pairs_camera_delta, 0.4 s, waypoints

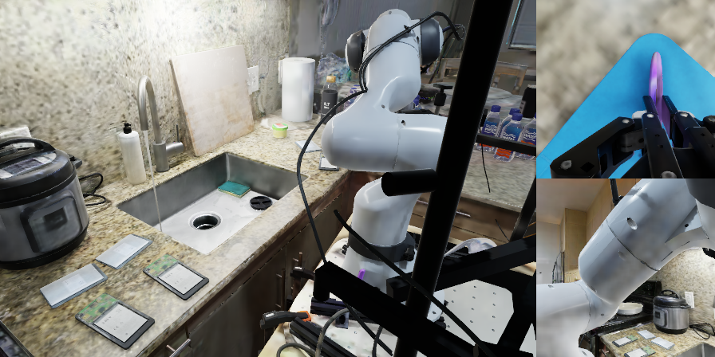R 494 -85 1350, 3 97 23, -99 6 -10, 12. Camera 577, 0 -88 -47

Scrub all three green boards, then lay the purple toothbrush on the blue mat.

position x=-1 y=+0 z=-1 rotation rx=-0.4 ry=-0.1 rz=+0.1 grip=-11
